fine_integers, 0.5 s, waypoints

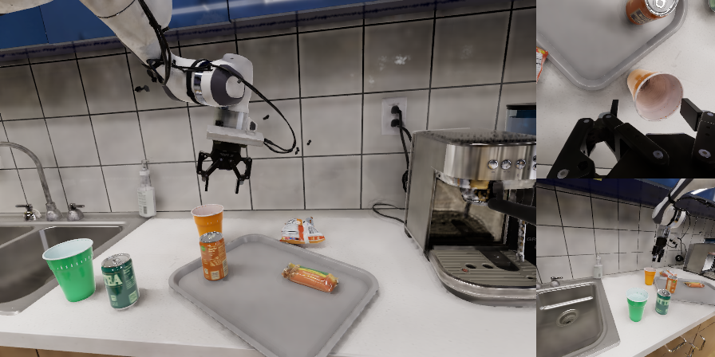R 693 -45 173, -9 21 -97, -43 87 23, 78. Camera 0 -347 395, 94 23 -26, 22 -97 -7
69314,-4454,17315,6889,-29986,-3553,7769

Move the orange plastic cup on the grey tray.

71129,-4438,16031,6315,-29999,-3653,7754
